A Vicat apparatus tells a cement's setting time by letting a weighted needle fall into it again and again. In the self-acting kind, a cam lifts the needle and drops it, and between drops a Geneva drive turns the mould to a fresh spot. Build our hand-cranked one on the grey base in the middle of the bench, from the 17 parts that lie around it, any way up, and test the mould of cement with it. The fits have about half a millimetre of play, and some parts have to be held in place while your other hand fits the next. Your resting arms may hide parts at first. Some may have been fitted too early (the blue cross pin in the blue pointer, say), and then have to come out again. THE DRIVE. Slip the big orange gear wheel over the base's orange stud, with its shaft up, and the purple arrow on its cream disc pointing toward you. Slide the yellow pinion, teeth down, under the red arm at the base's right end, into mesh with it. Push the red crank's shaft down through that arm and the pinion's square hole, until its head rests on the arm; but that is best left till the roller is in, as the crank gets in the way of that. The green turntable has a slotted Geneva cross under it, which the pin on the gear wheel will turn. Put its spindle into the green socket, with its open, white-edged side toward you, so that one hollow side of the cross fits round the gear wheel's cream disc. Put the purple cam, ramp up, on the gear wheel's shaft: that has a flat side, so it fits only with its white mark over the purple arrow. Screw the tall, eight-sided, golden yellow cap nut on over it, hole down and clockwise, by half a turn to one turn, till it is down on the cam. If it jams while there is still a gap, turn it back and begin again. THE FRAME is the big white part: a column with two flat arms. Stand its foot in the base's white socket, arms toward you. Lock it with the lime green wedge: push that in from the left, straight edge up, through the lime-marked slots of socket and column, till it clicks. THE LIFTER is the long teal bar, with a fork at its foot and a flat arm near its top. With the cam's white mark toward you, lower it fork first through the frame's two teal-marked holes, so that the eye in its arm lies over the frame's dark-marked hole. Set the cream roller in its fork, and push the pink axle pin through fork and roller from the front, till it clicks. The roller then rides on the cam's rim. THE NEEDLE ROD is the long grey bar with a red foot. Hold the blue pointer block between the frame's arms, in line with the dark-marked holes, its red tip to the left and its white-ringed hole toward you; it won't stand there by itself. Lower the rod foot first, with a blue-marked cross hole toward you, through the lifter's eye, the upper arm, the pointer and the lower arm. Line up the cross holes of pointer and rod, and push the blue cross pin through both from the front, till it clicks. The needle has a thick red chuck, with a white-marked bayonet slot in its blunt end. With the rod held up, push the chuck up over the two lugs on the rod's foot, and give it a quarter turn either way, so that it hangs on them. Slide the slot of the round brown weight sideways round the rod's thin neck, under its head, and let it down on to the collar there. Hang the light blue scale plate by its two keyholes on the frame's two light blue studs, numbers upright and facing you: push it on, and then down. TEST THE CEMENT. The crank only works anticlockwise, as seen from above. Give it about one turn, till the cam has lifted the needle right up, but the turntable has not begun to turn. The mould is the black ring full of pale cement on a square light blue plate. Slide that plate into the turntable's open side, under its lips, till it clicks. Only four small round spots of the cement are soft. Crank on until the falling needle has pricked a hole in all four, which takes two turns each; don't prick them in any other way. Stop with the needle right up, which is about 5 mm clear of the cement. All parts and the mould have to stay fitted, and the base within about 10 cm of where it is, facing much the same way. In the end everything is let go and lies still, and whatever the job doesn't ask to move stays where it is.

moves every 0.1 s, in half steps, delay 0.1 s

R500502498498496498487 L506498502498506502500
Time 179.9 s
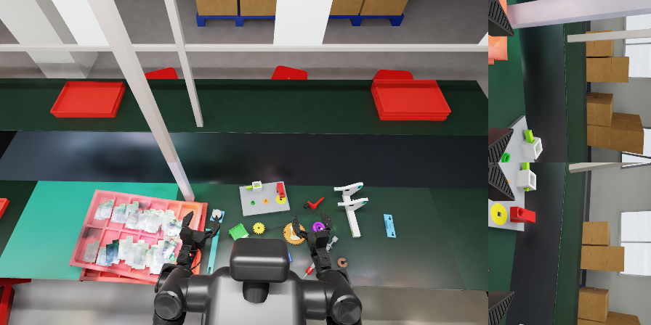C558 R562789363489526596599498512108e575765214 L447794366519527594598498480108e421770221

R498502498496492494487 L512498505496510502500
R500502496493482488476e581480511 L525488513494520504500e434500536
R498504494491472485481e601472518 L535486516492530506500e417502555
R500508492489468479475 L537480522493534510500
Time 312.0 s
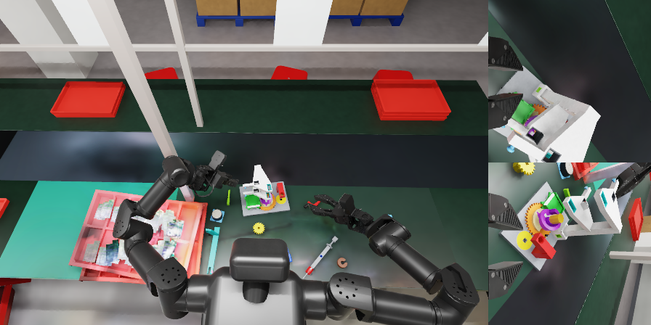C558 R568786372437553557567500574043e634714259 L478781397542582538575492434030e394739323

L461558490490476509500
L465562486488474507500
L473552486490480505500
L475554483488478507500
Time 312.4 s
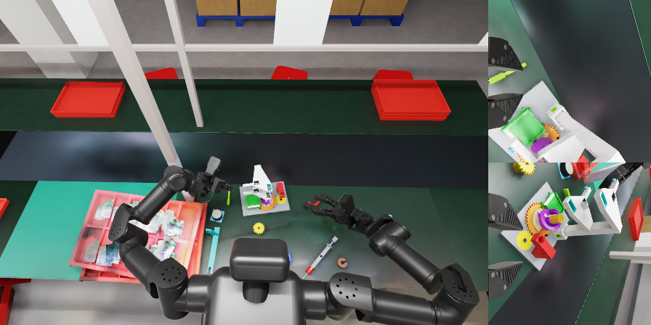C558 R568786372437553557567500574043e634714259 L470792396531587539586492450030e390741319

L475558481486472509500
L485544485490482507500
L495538482488482507500
L497542480484474507500
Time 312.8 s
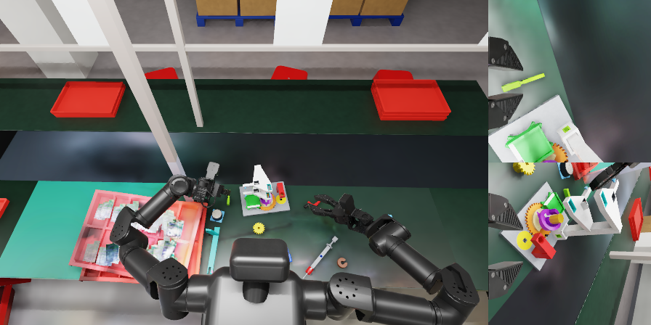C558 R568786372437553557567500574043e634714259 L465802393519591537594494466030e391744317

L501536480488484505500
L507528482488486507500
L513524483486482507500
L517526481488484505500
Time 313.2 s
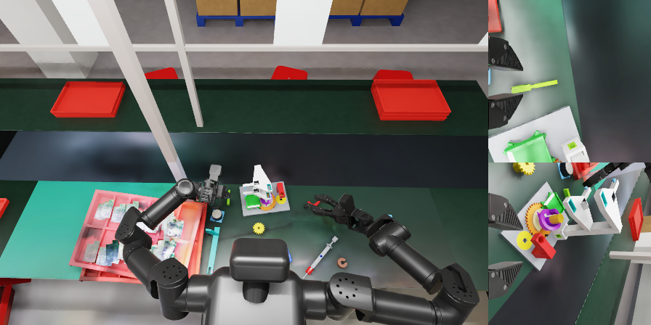C558 R568786372437553557567500574043e634714259 L465807390511594531598496479030e393746318

L507516490494490504500
L509514487494492504500
L509512487492492502500
L509514487492492502500e505486512
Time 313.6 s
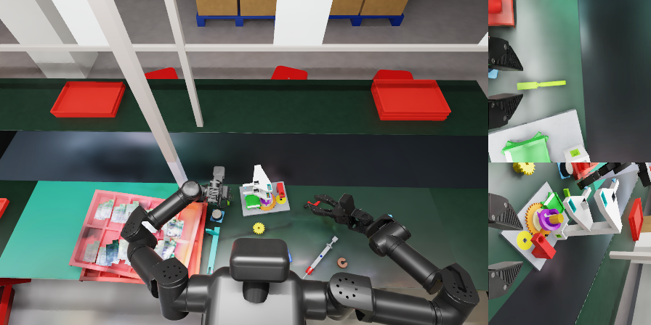C558 R568786372437553557567500574043e634714259 L467811387504597526599499489030e396749320

L506512492494492504500e501480514
L506510492494494504500
L507510490494492502500
L506508494496494502500
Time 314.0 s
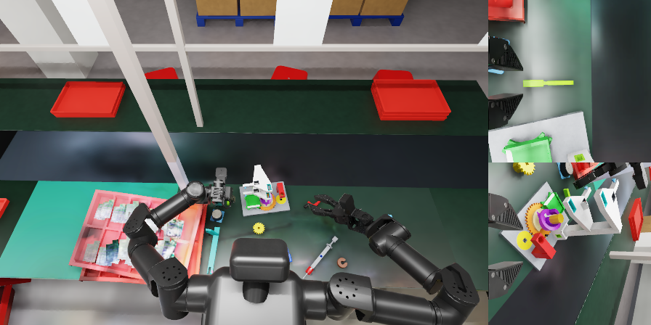C558 R568786372437553557567500574043e634714259 L468814386500598521600500496030e398747322

L504506494e500486508
L504502496e496484506
hold
hold
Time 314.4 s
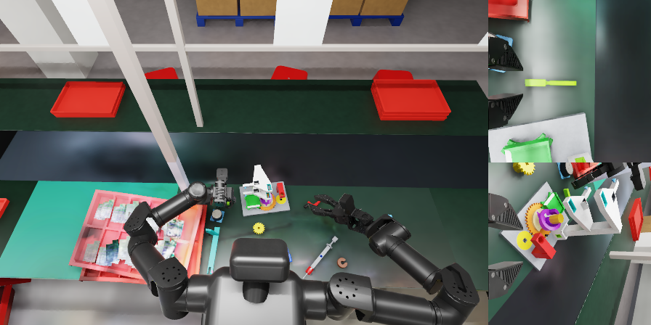C558 R568786372437553557567500574043e634714259 L469815385499598520600501498030e398746323

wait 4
L500506504
L500514508
L499528516
L501540520e511496511
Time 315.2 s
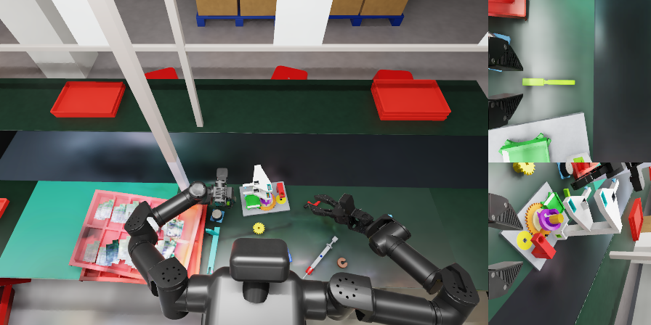C558 R568786372437553557567500574043e634714259 L469817386500598520600501497030e399746323

L499544514e509496510
L495538514500500500500
L499534510
L498532504
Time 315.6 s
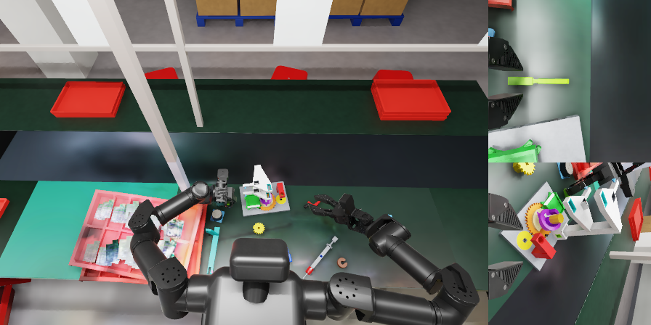C558 R568786372437553557567500574043e634714259 L469824390500598520600500497030e401746325

L500520500
L498510498
L500504500500500500470
L500502498500500500470
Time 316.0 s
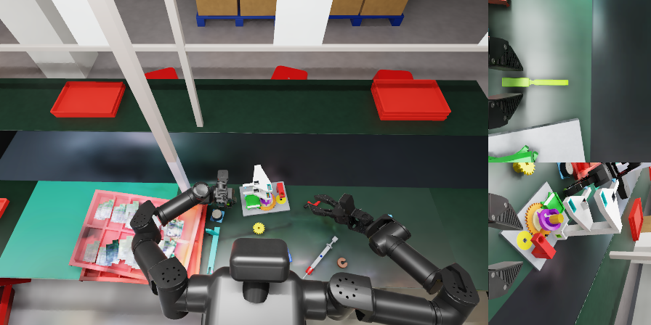C558 R568786372437553557567500574043e634714259 L469827390500598520600500497030e402747325

L500502498500500500479
L500502500500500500489
L500502500500500500489
L500502500500500500489
L500496500
L500490500
L500474500
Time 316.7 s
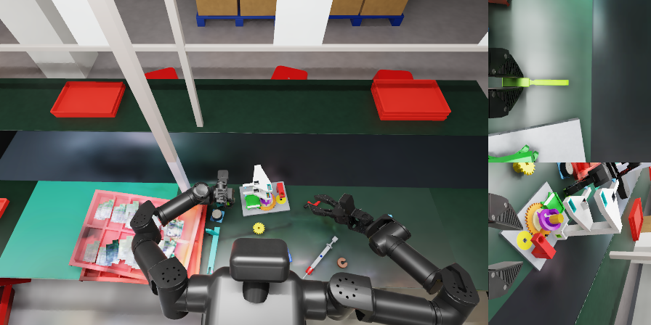C558 R568786372437553557567500574043e634714259 L469827390500598520600500497012e401747325

L500458502
L500444506
L502440506
L502460506
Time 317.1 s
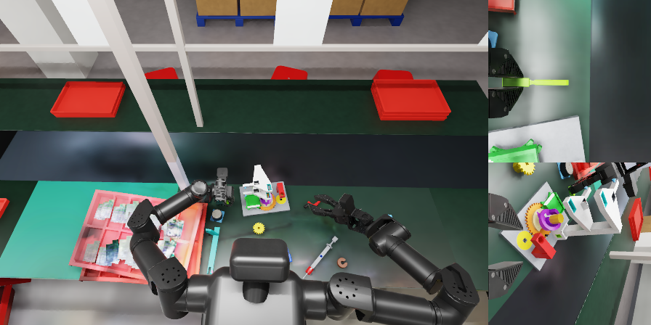C558 R568786372437553557567500574043e634714259 L469820389500598519600500498012e400745325

L502484504e496484506
L500496502e498486506
L500496502
hold
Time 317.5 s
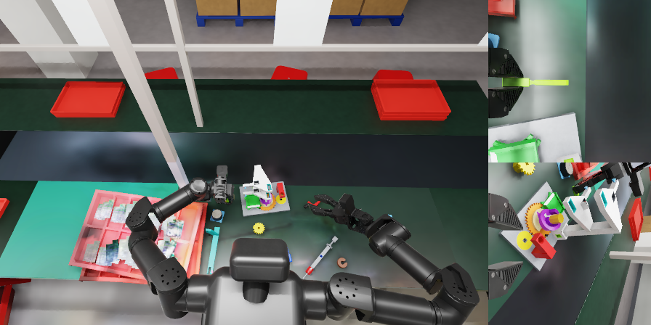C558 R568786372437553557567500574043e634714259 L469817390500598520600500497012e400742326

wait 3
L502498504500504500490
L502500506500510500490
L505504510502522498490
L507506514504530498490
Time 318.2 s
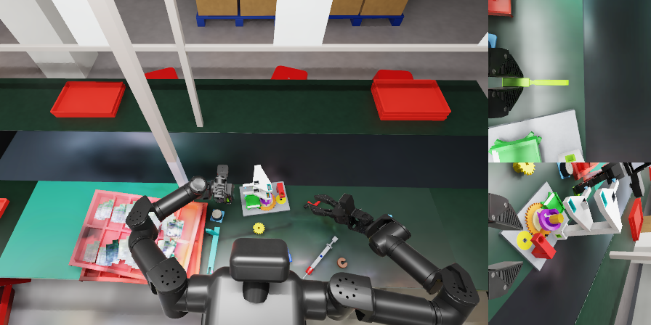C558 R568786372437553557567500574043e634714259 L470816390503598520600499491012e400741327

L505506516504532500490
L509504515502536498490
L507504518502536498490
L505504520504534498490
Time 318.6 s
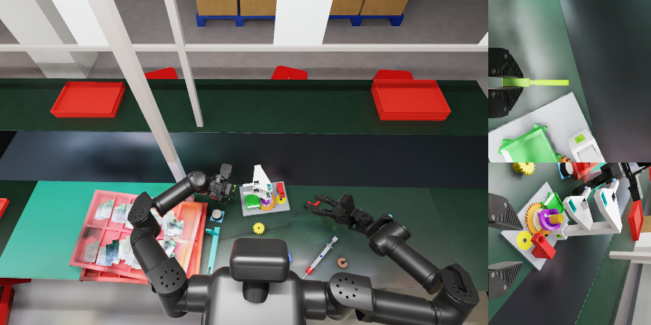C558 R568786372437553557567500574043e634714259 L472817393509597521595498469012e402739329

L507506516504536498490
L509504515502536498490
L509502515502536498490
L509502515504536498490
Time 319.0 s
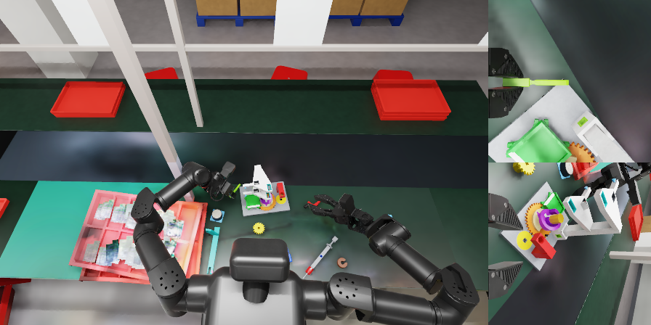C558 R568786372437553557567500574043e634714259 L474819397518596520581497442012e406736333

L509504514504536498490
L511506511504536498490
L511506511504536500490
L509506512502538500490
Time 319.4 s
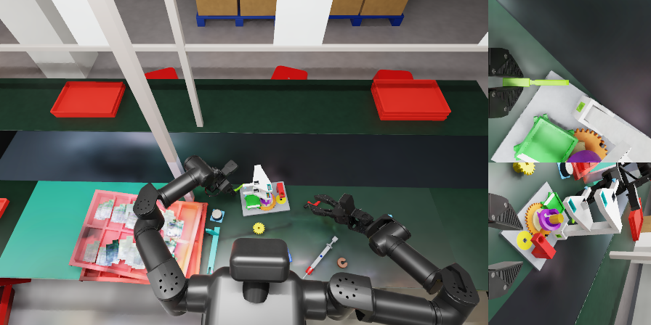C558 R568786372437553557567500574043e634714259 L476819400526595517563497422012e408732335

L509506514502538498490
L503508516504534500490
L503510514504532500490
L505508512504530498490
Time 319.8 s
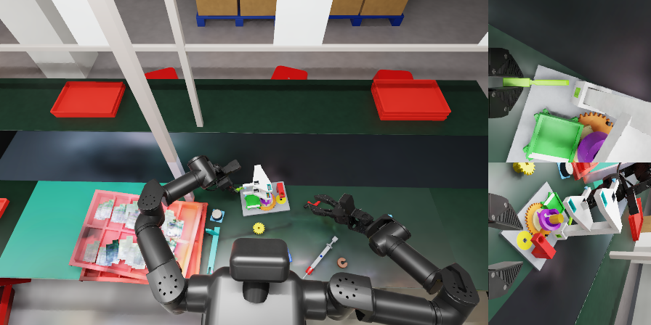C558 R568786372437553557567500574043e634714259 L479820403531594511539498408012e410728337

L501506510502522500490
L501506510502522500490
L505504514502526498490e516512505
L501506512502522500490
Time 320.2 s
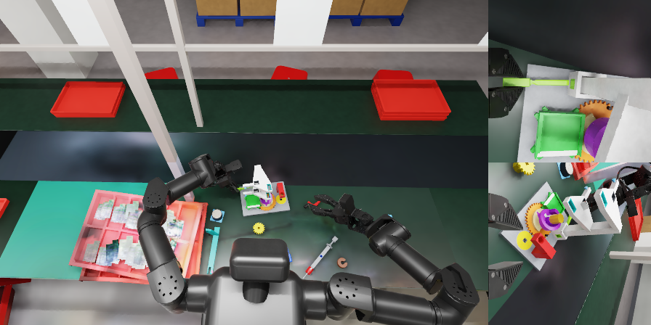C558 R568786372437553557567500574043e634714259 L480821405535594506520499402012e413728338

L502506506502508500490
hold
L498504498
L498504498
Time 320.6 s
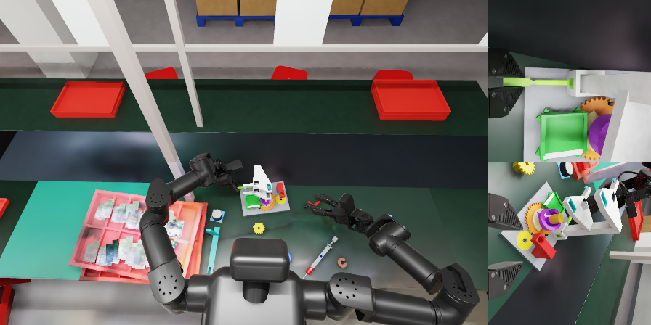C558 R568786372437553557567500574043e634714259 L480821406535593505514500401012e414729338

hold
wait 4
L502500500498502502490
L504498500496502504490
L510496501
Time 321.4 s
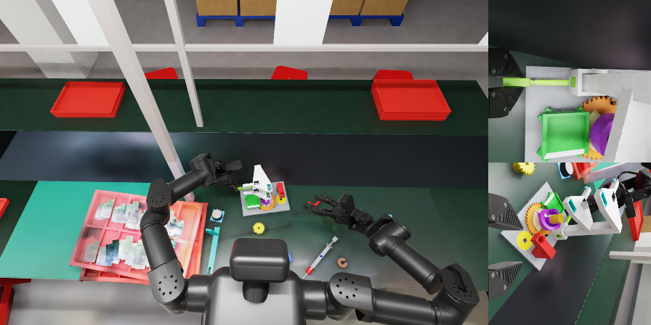C558 R568786372437553557567500574043e634714259 L480822406534594504513500401012e415730338

L512496505
L514498503
L514498501
L516498501
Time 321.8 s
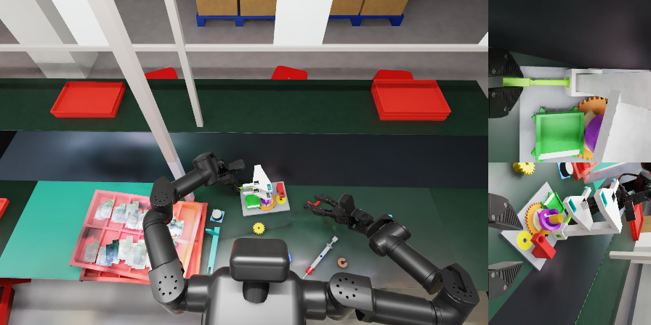C558 R568786372437553557567500574043e634714259 L482822406533594504513499401012e418729340

L518498503
L514498501
L506498500
L504498500
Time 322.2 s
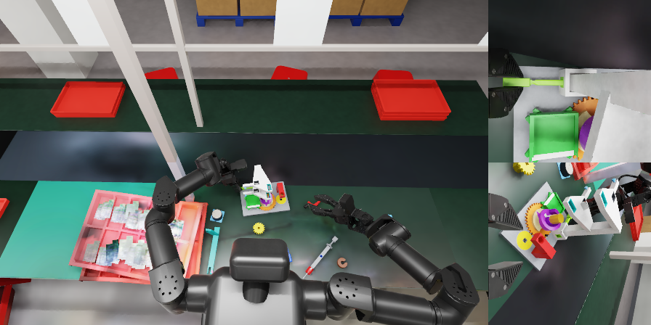C558 R568786372437553557567500574043e634714259 L484822407533594504513499401012e420729340

L504498500
L504498500
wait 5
L510498501
L518498503
L522500503
L522500503
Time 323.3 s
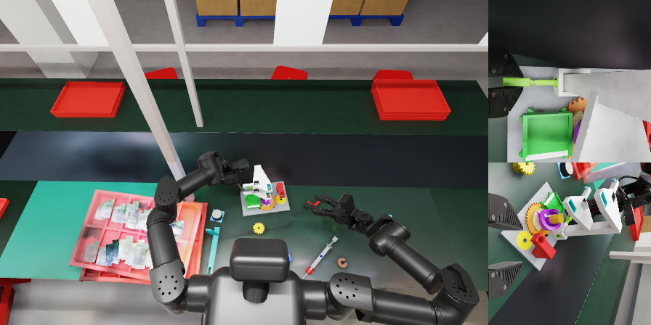C558 R568786372437553557567500574043e634714259 L486821407533594503513499401012e421730341

L522500503
L522500503
L514502501
L512502501
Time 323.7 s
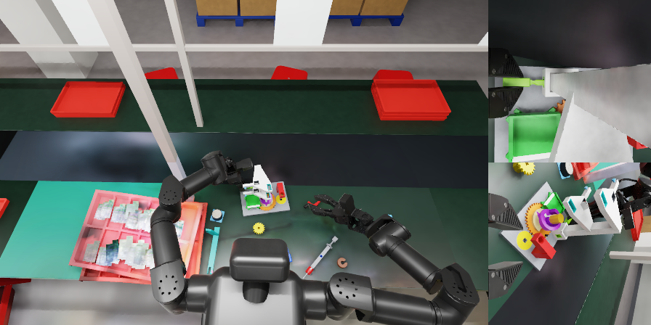C558 R568786372437553557567500574043e634714259 L491821408533594503513499401012e425730342

L514500501
L514500501
L514500501
L516500503
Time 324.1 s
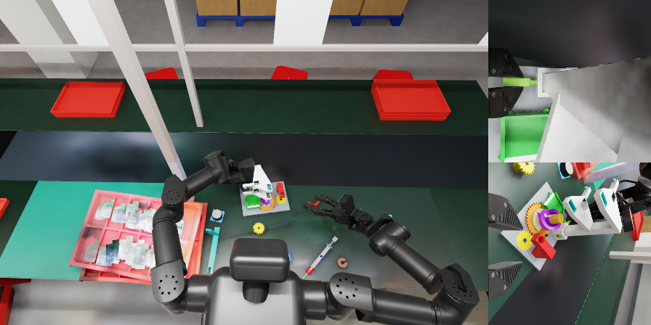C558 R568786372437553557567500574043e634714259 L494821408533594503513499401012e427730342

L516500503
L512502501
L508502500
L506502498
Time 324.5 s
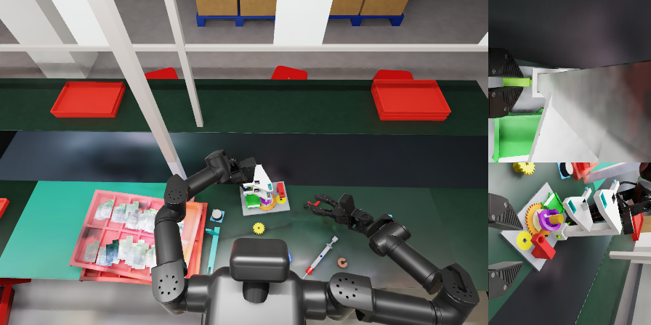C558 R568786372437553557567500574043e634714259 L495821408533594503513499401012e429730342

L506502498
L506502498
L506502498
L506502498
L506502498
L506502498
L506502498
L506502498
L506502498
L506502498
L506502498
L508502500500502498490
L512502501500504494490
L510502501
L508502500
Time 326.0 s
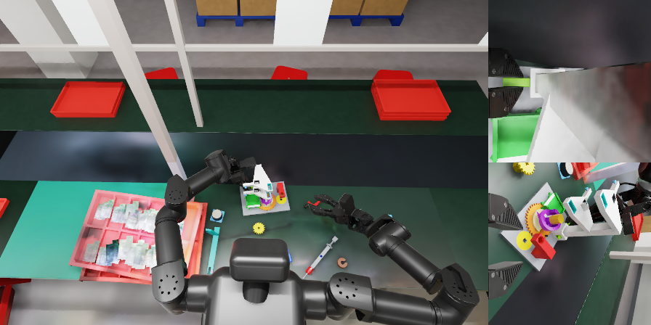C558 R568786372437553557567500574043e634714259 L496821409535594502512498401012e430731342

L508500500
L508500500
L508500500
L508500500
L508500500
L508500500
L508500500
L508500500
L508500500
L508500500
L508500500
L508500500502500500514
L508500500502500500510
L506500498502502498508
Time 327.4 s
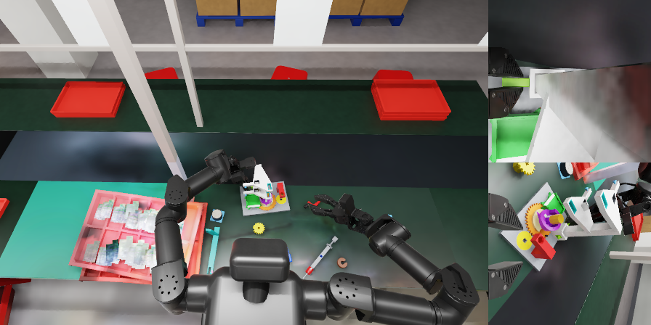C558 R568786372437553557567500574043e634714259 L496821409535594502513498401013e430731342

hold
L496502502
hold
hold
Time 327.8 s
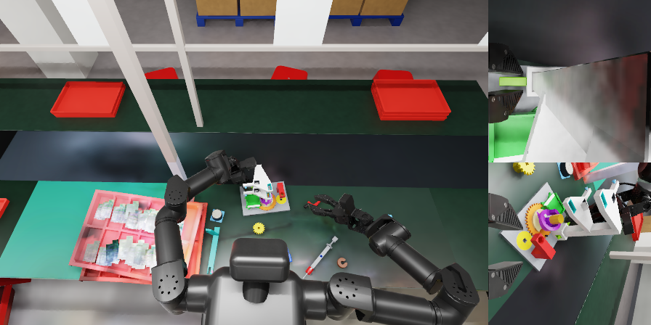C558 R568786372437553557567500574043e634714259 L497821408536593503512498401021e430731342

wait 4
L496492498
L492484498
L484456501500498500505
L476432499500500500505
L470408498500500500508
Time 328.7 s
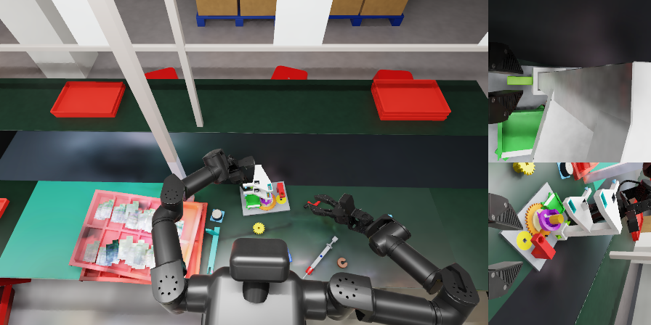C558 R568786372437553557567500574043e634714259 L494816408536593503512498401023e425728342

L466398494500498500506
L462408472498484504508
L459424448494472506506
L468446436494472506508e445488477
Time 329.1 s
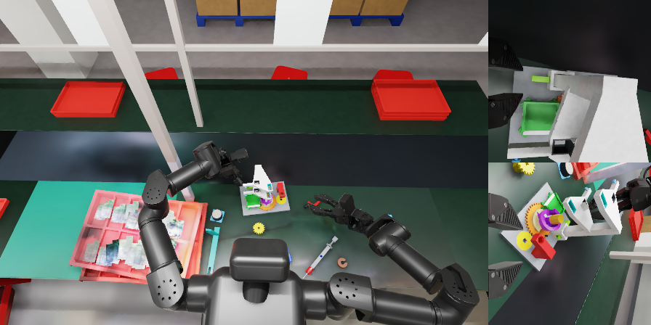C558 R568786372437553557567500574043e634714259 L485799404533594504522496403031e415719340

L474458441496470506506e457506481
L491478456496482502500
L488480459496482502506
L475484443492470506505
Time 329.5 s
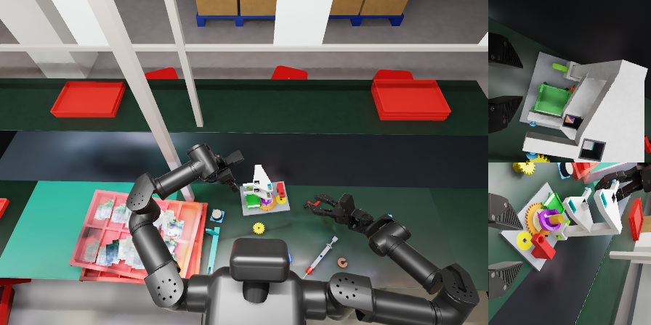C558 R568786372437553557567500574043e634714259 L480792394528596507540495409038e407718336

L486486463496482502500
L490488465496482500500e488506493
L477490447492470506500e479494489
L465492446492462508500
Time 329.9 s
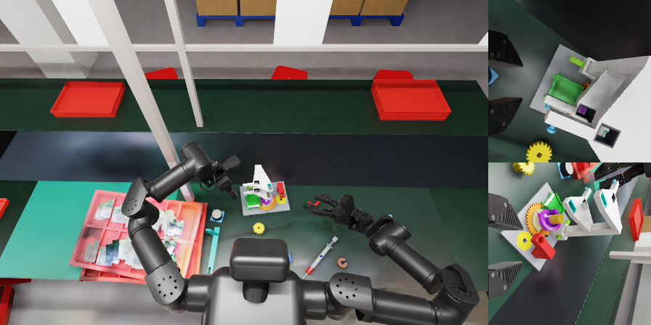C558 R568786372437553557567500574043e634714259 L477791385525597507553493415041e404721335

L459494442493458510500
L454504439491454513500e446458463
L450512437489454515500e443464459
L451522443489460513500
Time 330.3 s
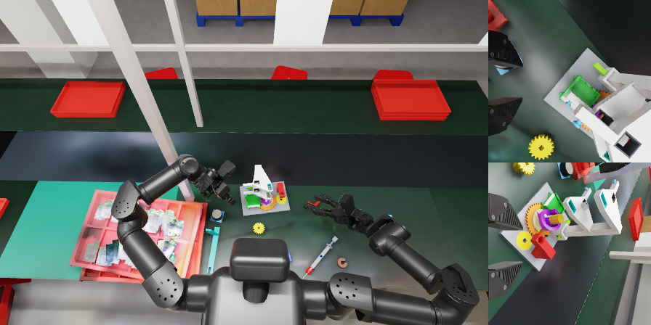C558 R568786372437553557567500574043e634714259 L473789375519598508572492432041e397717330

L463524448493466510500
L469526452492466508500
L471530450492466508500
L473530455492470508500
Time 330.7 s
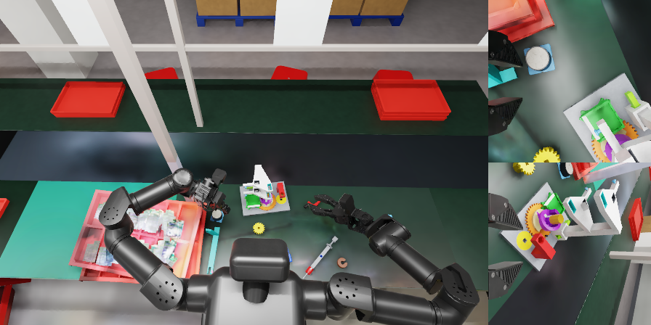C558 R568786372437553557567500574043e634714259 L463794364507600506591496459041e387716321

L480526459492476504500
L484520469494480504500
L491512481496490502500
L495510482496492502500
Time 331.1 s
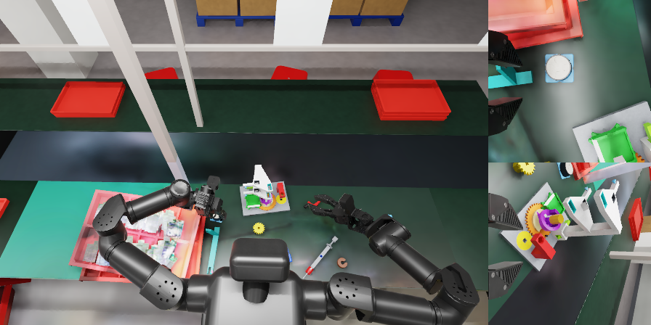C558 R568786372437553557567500574043e634714259 L459799358503600503597498476041e383718316

L491510485496488502500
L493512482496490502500
L493510484498492502500
L493508484498492500500
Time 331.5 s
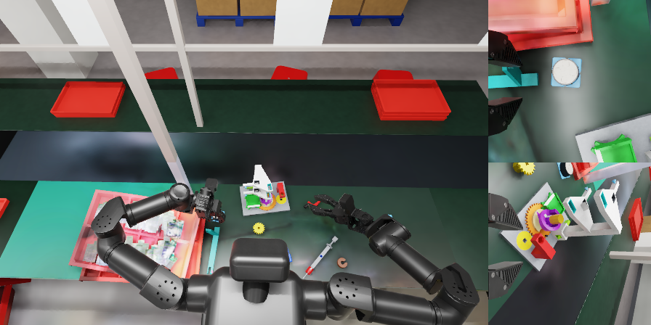C558 R568786372437553557567500574043e634714259 L457800356501600501598499482041e382719315

L493508486498492502500e494490492
L493508486498492502500e498488496
L497504490
L500502496
